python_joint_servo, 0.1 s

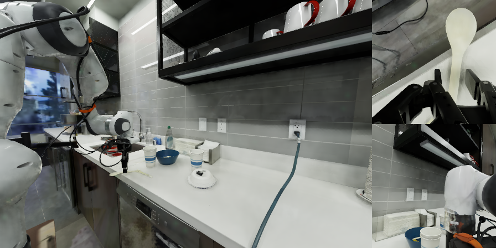R joints 28 7 8 -139 -1 145 65, 383 295 21, -3 -1 -100, 45 89 -2, 36. Camera 111 -438 359, 74 67 -9, 67 -74 0
arm.servo_j([0.496, 0.120, 0.148, -2.433, -0.018, 2.526, 1.143])
arm.gripper.move(0.036)

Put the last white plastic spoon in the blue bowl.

arm.servo_j([0.504, 0.132, 0.142, -2.447, -0.048, 2.579, 1.195])
